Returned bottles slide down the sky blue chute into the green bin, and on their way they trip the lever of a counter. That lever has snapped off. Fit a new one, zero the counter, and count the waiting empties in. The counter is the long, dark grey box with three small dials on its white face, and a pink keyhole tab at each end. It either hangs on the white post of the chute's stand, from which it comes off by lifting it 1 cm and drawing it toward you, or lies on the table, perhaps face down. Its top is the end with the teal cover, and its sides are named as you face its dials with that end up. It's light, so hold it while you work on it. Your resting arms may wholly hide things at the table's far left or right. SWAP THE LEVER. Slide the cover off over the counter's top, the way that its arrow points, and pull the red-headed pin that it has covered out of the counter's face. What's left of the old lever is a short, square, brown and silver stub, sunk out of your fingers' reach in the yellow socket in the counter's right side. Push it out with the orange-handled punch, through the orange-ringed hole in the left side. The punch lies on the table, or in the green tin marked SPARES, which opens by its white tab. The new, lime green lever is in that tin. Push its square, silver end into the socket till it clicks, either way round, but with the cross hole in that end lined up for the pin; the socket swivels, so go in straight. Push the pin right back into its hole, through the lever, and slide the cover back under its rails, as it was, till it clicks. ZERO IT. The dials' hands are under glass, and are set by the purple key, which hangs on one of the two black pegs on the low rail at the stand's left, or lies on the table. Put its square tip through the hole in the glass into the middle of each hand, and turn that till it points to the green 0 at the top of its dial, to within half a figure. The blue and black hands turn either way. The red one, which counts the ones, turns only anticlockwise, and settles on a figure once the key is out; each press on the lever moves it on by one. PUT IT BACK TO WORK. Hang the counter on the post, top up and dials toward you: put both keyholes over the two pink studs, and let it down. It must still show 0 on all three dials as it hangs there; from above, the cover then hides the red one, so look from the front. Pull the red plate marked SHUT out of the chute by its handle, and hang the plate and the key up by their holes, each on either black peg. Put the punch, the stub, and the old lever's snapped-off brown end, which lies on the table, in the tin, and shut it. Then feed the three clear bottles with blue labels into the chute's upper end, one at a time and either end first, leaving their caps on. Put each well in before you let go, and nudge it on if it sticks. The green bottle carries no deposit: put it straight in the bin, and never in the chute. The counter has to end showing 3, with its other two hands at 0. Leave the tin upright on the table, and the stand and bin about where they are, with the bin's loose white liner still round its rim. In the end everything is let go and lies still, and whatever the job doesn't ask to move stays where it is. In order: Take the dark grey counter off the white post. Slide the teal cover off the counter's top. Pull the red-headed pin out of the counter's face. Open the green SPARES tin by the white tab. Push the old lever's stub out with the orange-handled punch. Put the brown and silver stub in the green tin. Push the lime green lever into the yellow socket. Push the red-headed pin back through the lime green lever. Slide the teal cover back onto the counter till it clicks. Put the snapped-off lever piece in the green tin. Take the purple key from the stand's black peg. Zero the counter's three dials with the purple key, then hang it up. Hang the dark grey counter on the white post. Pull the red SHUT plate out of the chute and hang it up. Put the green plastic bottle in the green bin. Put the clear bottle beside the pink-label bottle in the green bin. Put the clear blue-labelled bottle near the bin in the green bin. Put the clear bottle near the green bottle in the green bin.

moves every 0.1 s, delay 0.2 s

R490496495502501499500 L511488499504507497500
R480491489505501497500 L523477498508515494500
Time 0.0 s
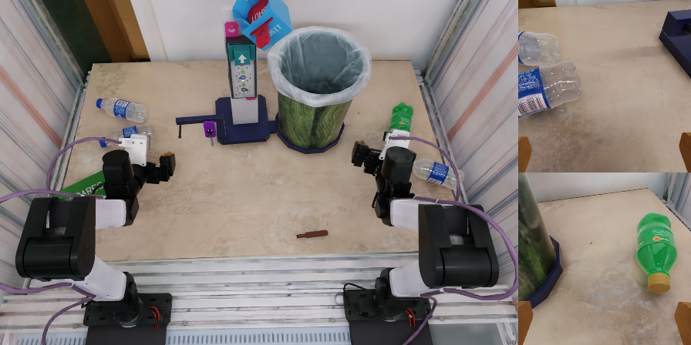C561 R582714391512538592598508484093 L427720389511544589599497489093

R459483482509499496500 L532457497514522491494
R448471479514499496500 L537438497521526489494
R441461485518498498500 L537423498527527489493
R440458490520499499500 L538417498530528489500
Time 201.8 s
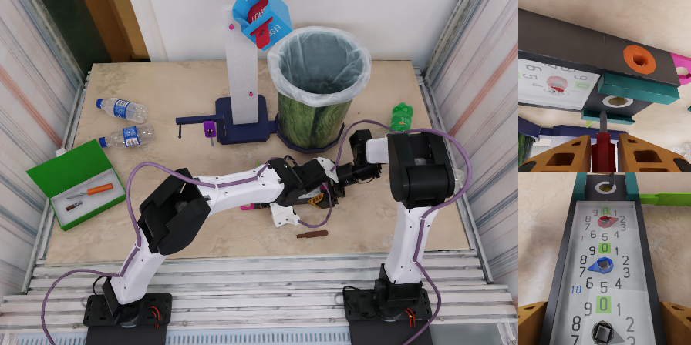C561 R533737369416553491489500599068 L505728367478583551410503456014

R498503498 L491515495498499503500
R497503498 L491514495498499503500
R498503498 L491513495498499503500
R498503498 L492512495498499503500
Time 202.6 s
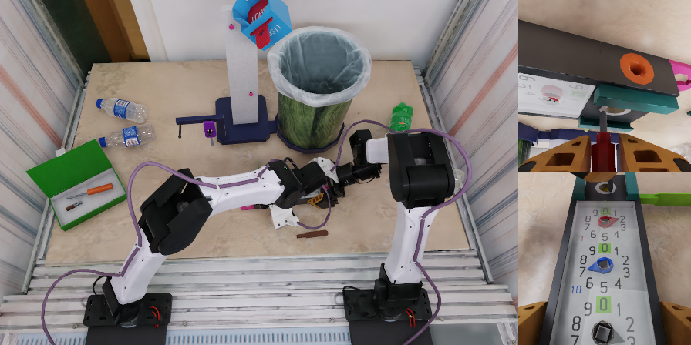C561 R533737369416553491489500599068 L505730367477582552410503456014

R498503498 L494509496497499502500
R498503498 L495508496496499501500
R498503498 L495509496496499501500
R498503498 L495508496496499501500
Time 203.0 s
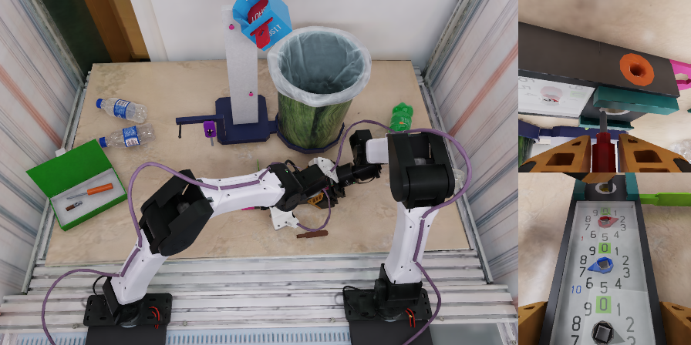C561 R533737369416553491489500599068 L505730367476581554410502457014

R498503498 L495508496496499501500
R498503498 L495508496496499501500
R498503498 L495508496496499501500
R498503498 L495508496496499501500
R498503498 L495508496496499501500
R498503498 L495508496496499501500
R498503498 L495508496496499501500
R498503498 L494507496495499501500
R498503498 L493505497494499500500
R498503498 L492503497493499500500
R498503498 L491501498493499500500
R498503498 L491501497493499500500
R498503498 L492501497493499500500
R498503498 L492501497493499500500
R498503498 L492501497493499500500
R498503498 L492501497493499500500
R498503498 L492501497493499500500
R498503498 L492501497493499500500
R498503498 L492501497493499500500
R498503498 L492501497493499500500
R498503498 L492501497493499500500
R498503498 L492501497493499500500
R498503498 L492501497493499500500
R498503498 L492501497493499500500
R498503498 L493501496493500500500
R498503498 L495501494492501500500
R498503498 L495501494492501500500
R498503498 L495501494492501500500
R498503498 L494501494492501500500
R498503498 L495501494492501500500
R498503498 L495501494492501500500
R498503498 L494501494492501500500
R498503498 L494501494492501500500
R498503498 L494501494492501500500
R498503498 L495501494492501500500
R498503498 L495501494492501500500
R498503498 L495501494492501500500
R498503498 L494501494492501500500
R498503498 L495501494492501500500
R498503498 L493501496492501500500
R498503498 L492501497492501500500
R498503498 L492501497492501500500
R498503498 L492501497493501500500
R498503498 L492501497493501501500
R498503498 L492501497493501501500
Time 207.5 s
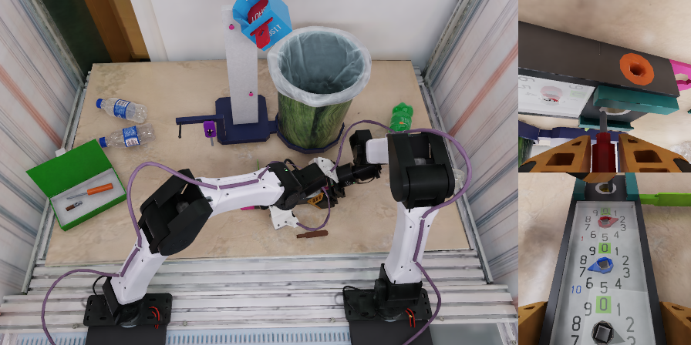C561 R533737369416553491489500599068 L505730367477582553410503457014

R498503498 L492501497493501501500
R498503498 L492501497494501501500
R498503498 L492501497494501501500
R498503498 L492501497494501501500
R498503498 L492501497494501501500
R498503498 L492501497494501501500
R498503498 L492501497494500501500
R498503498 L492501497494500501500
R498503498 L492501497494500501500
R498503498 L493501496494501501500
R498503498 L494501494494502501500
R498503498 L494501494494502501500
R498503498 L494501495494502501500
R498503498 L494501494494502501500
R498503498 L494501494494502501500
R498503498 L494501494494502501500
R498503498 L494501494494501501500
R498503498 L494501494494501501500
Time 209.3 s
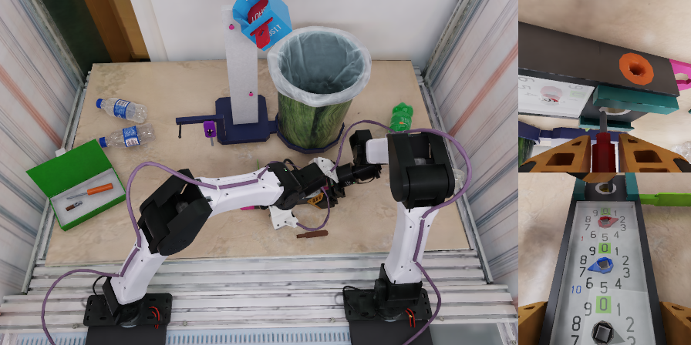C561 R533737369416553491489500599068 L505730367477582553410502458014

R498503498 L494501495494501501500
R498503498 L494501495494501501500
R498503498 L494501495494501501500
R498503498 L494501494494501501500
R498503498 L494501494494501501500
R498503498 L494501495494501501500
R498503498 L493501496494501501500
R498503498 L492501497494501501500
R498503498 L492501497494501501500
R498503498 L492501497494501501500
R498503498 L492501496494501501500
R498503498 L492501497495501501500
R498503498 L492501496495501502500
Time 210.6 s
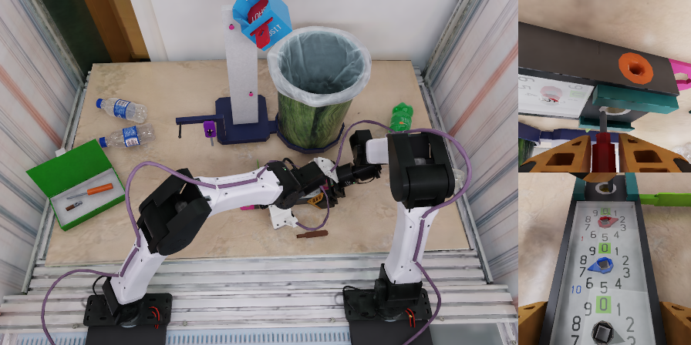C561 R533737369416553491489500599068 L504730367478582552409502458014

R498503498 L493501496495500502500
R498503498 L492501496495500502500
R498503498 L492501496495500502500
R498503498 L492501496495500502500
R498503498 L492501496495500502500
R498503498 L492501496495500502500
R498503498 L492501497495500502500
R498503498 L492501496495500502500
R498503498 L493501495495501502500
R498503498 L494501494495501502500
R498503498 L494501494495501502500
R498503498 L494501494495501502500
R498503498 L494501494495501502500
R498503498 L494501494495501502500
R498503498 L494501494495501502500
R498503498 L494501494495501502500
R498503498 L494501494495501502500
R498503498 L494501494495501502500
R498503498 L494501494495501502500
R498503498 L494501494495501502500
R498503498 L494501494495501502500
R498503498 L494501494495501502500
R498503498 L494501494495501502500
R498503498 L493501495495501502500
R498503498 L493501496495501502500
R498503498 L493501496495501502500
R498503498 L493501496495501502500
R498503498 L493501496495501502500
R498503498 L493501496495501502500
R498503498 L493501496495501502500
R498503498 L493501496496500502500
R498503498 L493501496496500502500
R498503498 L493501496495500502500
R498503498 L493501496495500502500
R498503498 L493501495495500502500
R498503498 L493501496496500502500
R498503498 L493501496496500502500
R498503498 L493501496495500502500
R498503498 L493501495495501502500
R498503498 L493501495495501502500
R498503498 L493501495495501502500
R498503498 L493501495495501502500
R498503498 L493501495495501502500
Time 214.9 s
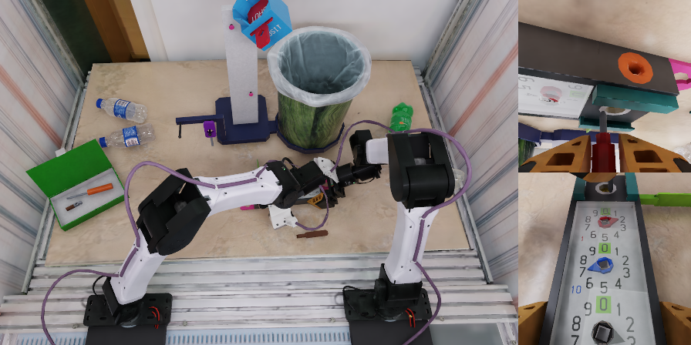C561 R533737369416553491489500599068 L504730367479583552409502458014

R498503498 L493501495496501502500
R498503498 L493501495496501502500
R498503498 L493501495496501502500
R498503498 L493501495496501502500
R498503498 L493501495496500502500
R498503498 L493501495496501502500
R498503498 L493501495495501502500
R498503498 L493501495496501502500
R498503498 L493501495496501502500
R498503498 L493501495496501502500
R498503498 L493500495495501502500
R498503498 L493498495495501502500
R498503498 L493496495495501502500
R498503498 L493495495496501502500
R498503498 L493495495496501502500
R498503498 L493495495496501502500
R498503498 L493495495496501502500
R498503498 L493495495496501503500
R498503498 L493495495496501503500
R498503498 L493495495496501503500
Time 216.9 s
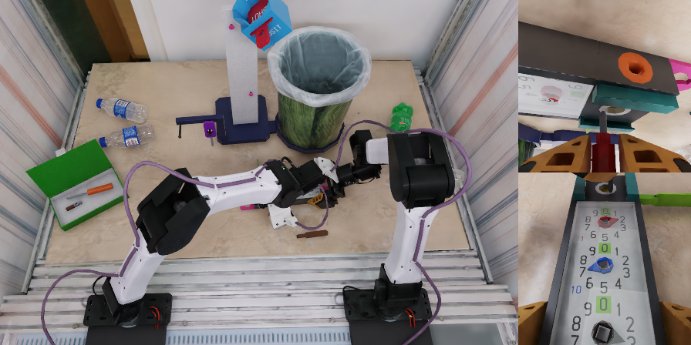C561 R533737369416553491489500599068 L504730367479583551409503458014

R498503498 L494495495497500502500
R498503498 L499494499
R499503499 L504491503504500499500
R500503499 L505491504504500499500
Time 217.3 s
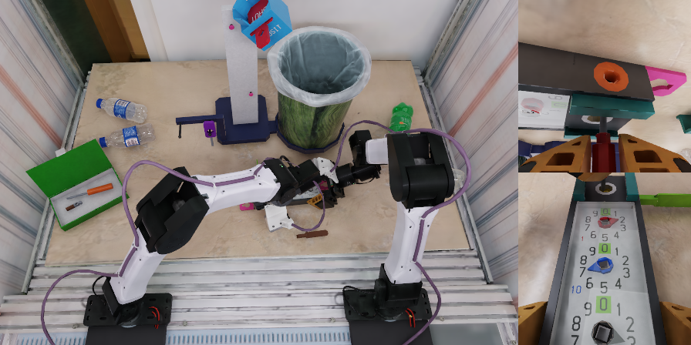C561 R533737369415552490489500599068 L502731365476586545409497459014

R501503499 L505491504504500498500
R501503499 L505491504504500498500
R501503499 L505491504504500498500
R501503499 L505492505504500498500
R501503499 L505492507504500498500
R501503499 L506492507504500498500
R501503499 L506492508504500498500
R501503499 L507493507504500498500
R501504499 L507495507504500497500
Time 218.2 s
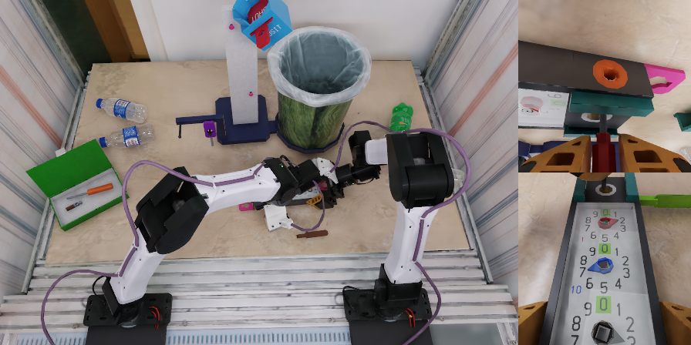C561 R532737369415552490489500599068 L501730365476586545409496459014

R501503499 L507496507504500497500
R501503499 L507496507504500497500
R501503499 L507496507504500497500
R501503499 L507497507503500497500
R501503499 L507497506503500496500
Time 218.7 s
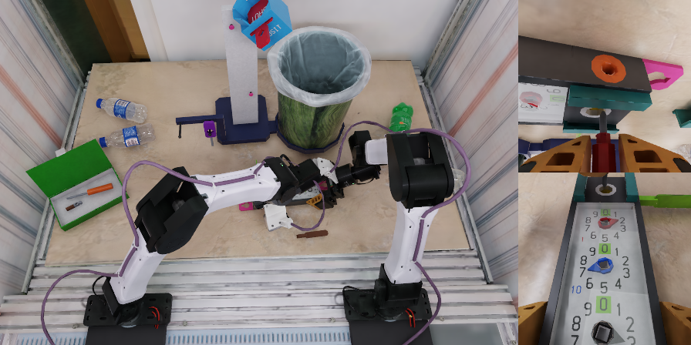C561 R532737369415552490489500599068 L501730365475585545409495458014

R501503499 L507498505502500497500
R501503499 L506499504502500497500
R501503499 L505499503
R501503499 L504500502
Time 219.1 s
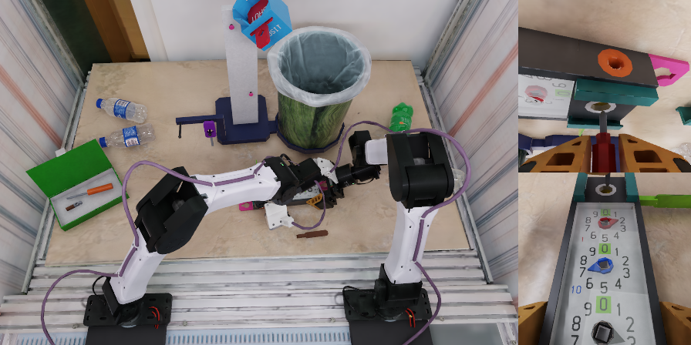C561 R532737369415552490489500599068 L502729366476585547409497458014

R501503499 L502501501
R501503499
R501503499
R501503499
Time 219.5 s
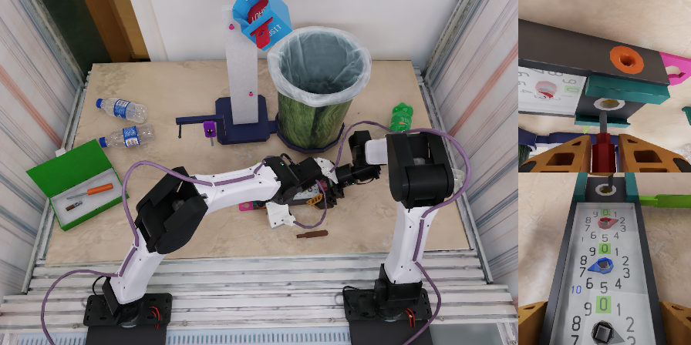C561 R532737369415552490489500599068 L503729367478585548409499458014

R501503499
R501503499 L499501498
R501503499 L498501497
R501503499 L497501496499500501500
R501503499 L496502495
R501503499 L496502496
R501503499 L496502496
R501503499 L496502496
R501503499 L496502495
R501503499 L496502495
R501503499 L496502496
R501503499 L497501496
R501503499 L498500497
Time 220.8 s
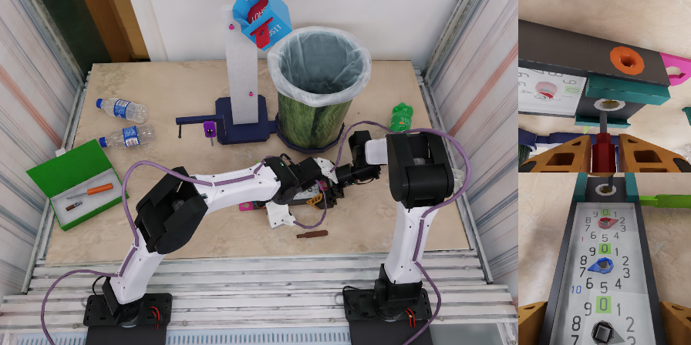C561 R532737369415552490489500599068 L503729367477585548409499458014

R501503499 L499500498
R501503499
R501503499
R501503499
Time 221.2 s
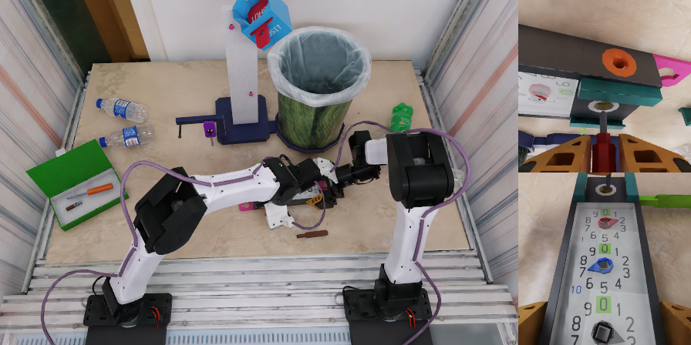C561 R532737369415552490489500599068 L502729366477585548409499458014

R501503499
R501503499 L500502499
R501503499 L500503499499500501500
R501503499 L500505499
R501503499 L500506499
R501503499 L500507499499500502500
R501503499 L500509499
R501503499 L500510499
R501503499 L499511500498500503500
R501503499 L499511500498500503500
R501503499 L499511500498500503500
R501503499 L499511500498500503500
R501503499 L499511500498500503500
R501503499 L499511500498500503500
R501503499 L499510500
R501503499 L500506501
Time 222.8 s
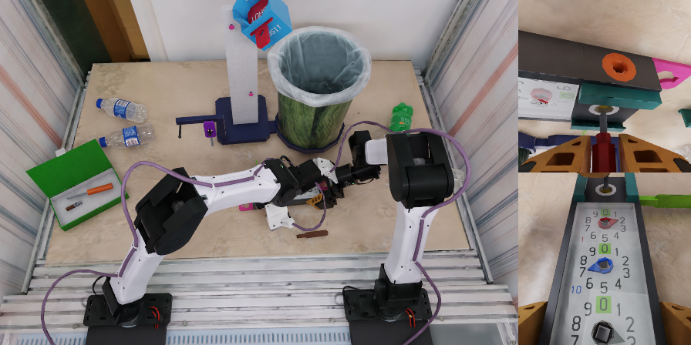C561 R532737369415552490489500599068 L502730366477585547409498459014

R501503499
R501503499
R501503499
R501503499
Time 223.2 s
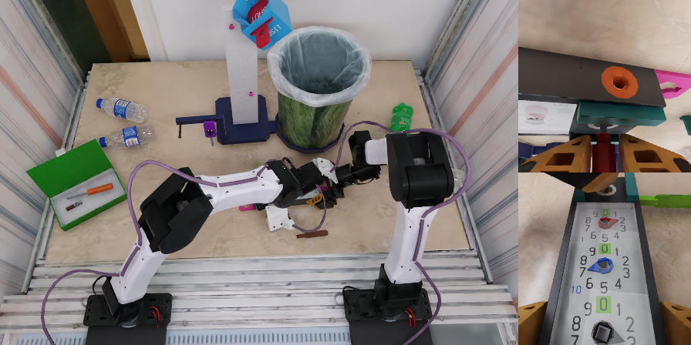C561 R532737369415552490489500599068 L502732366475585547409496459014

R501503499
R501503499
R501503499
R501503499
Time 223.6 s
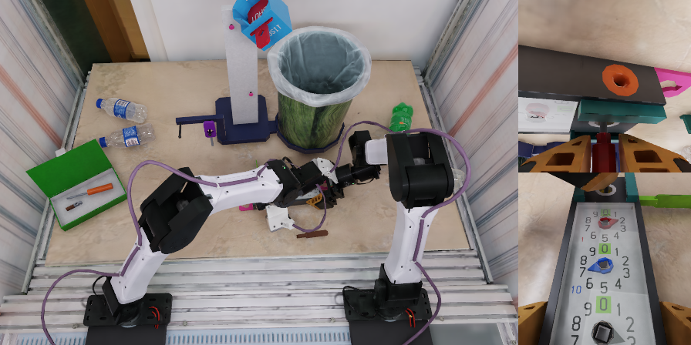C561 R532737369415552490489500599068 L502732366475585547409496459014

R501503499 L499502499
R501503499 L500505499
R501503499 L500507499
R501503499 L499509499
R501503499 L499510500
R501503499 L500511500
R501503499 L500510500
R501503499 L501509500
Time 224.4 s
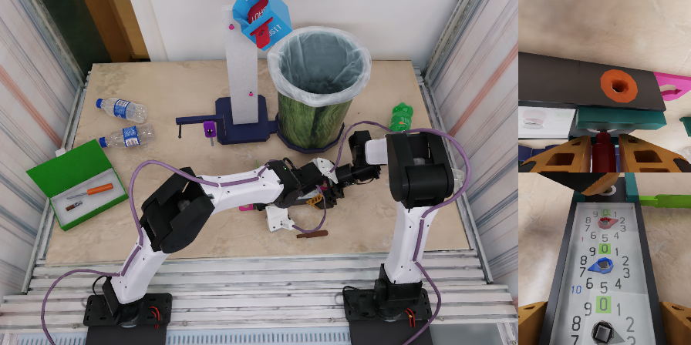C561 R532737369415552490489500599068 L502733366474585546409495459014

R501503499 L500508500
R501503499 L500507500
R501503499 L500507500
R501503499 L501507500
R501503499 L500506500
